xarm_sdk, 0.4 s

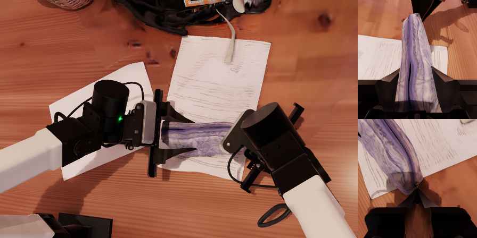R 233 -102 43, 29 46 -84, 84 -54 -1, 2. L 235 31 61, 1 -75 -66, -100 0 -1, 46. Camera 150 -250 744, 16 41 -90, 7 -91 -40
right.set_servo_cartesian([232.7, -102.0, 42.7, -179.4, -32.6, 56.8])
right.set_gripper_position(21)
left.set_servo_cartesian([234.7, 30.6, 61.1, -179.2, -48.6, -90.7])
left.set_gripper_position(445)

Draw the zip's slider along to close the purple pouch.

right.set_servo_cartesian([229.5, -103.9, 63.1, -179.4, -12.8, 57.7])
right.set_gripper_position(0)
left.set_servo_cartesian([230.9, 31.8, 58.2, -180.2, -48.7, -90.1])
left.set_gripper_position(20)
